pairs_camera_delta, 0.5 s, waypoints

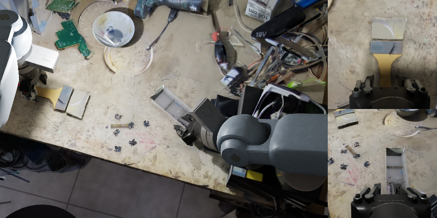R 40 35 1112, -38 -8 92, 68 -70 22, 27. L -329 -47 1161, -4 35 94, -26 90 -34, 52. Camera 1082, 0 -36 -93

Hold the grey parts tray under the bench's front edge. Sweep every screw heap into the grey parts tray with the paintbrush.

R: position x=+0 y=+0 z=+0 rotation rx=+0.4 ry=-0.2 rz=+0.0 grip=-27 | L: position x=+2 y=+1 z=+1 rotation rx=-0.5 ry=+0.5 rz=+0.7 grip=-40
